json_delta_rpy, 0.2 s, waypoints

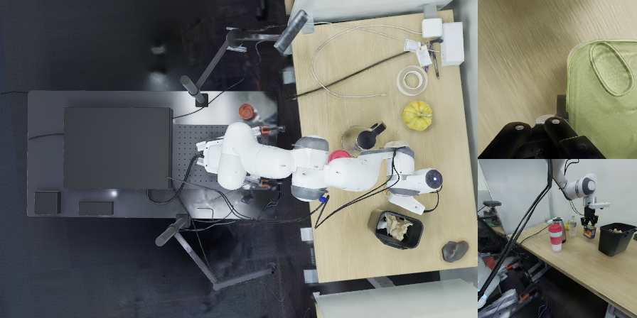R 678 -129 111, -7 -16 -98, -92 39 0, 57. Camera 54 -12 1997, -2 0 -100, 100 1 -2

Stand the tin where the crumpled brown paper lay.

{"arm": {"position": {"x": 0.5, "y": -5.6, "z": -12.9}, "rotation": {"roll": -0.1, "pitch": -0.3, "yaw": 0.2}, "grip": 0.18}}
